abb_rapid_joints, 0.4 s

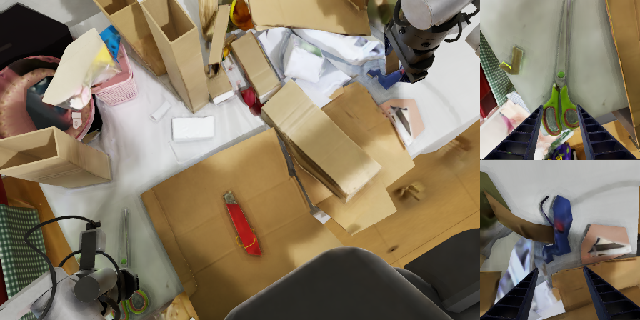R joints -32 -73 24 -76 -73 85 13, 344 -502 100, -3 -12 -99, -99 16 1, 65. L joints -72 78 -95 -129 60 56 34, 265 235 61, 12 -6 -99, -39 -92 0, 49. Camera 186 -10 989, 17 -11 -98, -52 -85 0
T_ROB_R: MoveAbsJ [-32.1,-73.4,23.7,-76.1,-72.8,84.6,12.5], vmax, fine, tool0;
T_ROB_R: g_MoveTo 64.8;
T_ROB_L: MoveAbsJ [-72.0,78.2,-95.0,-128.8,59.7,55.6,33.7], vmax, fine, tool0;
T_ROB_L: g_MoveTo 48.8;

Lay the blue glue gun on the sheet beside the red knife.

T_ROB_R: MoveAbsJ [-29.6,-75.1,21.1,-73.1,-73.8,83.4,12.0], vmax, fine, tool0;
T_ROB_R: g_MoveTo 65.6;
T_ROB_L: g_MoveTo 50.2;
